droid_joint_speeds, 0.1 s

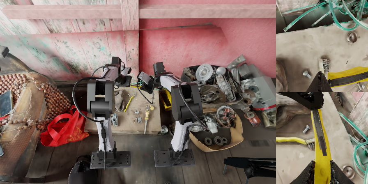R joints 9 111 73 -27 -32 -48, 417 -13 97, 27 57 -77, 90 -43 -1, 20. L joints -4 118 88 -44 24 7, 443 74 91, 22 -42 -88, -29 -89 36, 0. Camera -103 36 872, 53 -2 -85, -3 -100 1

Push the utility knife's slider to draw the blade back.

[0.00, 0.00, 0.00, 0.00, 0.00, 0.00, 1.00, -0.05, -0.02, -0.02, 0.03, -0.02, -0.05, 1.00]
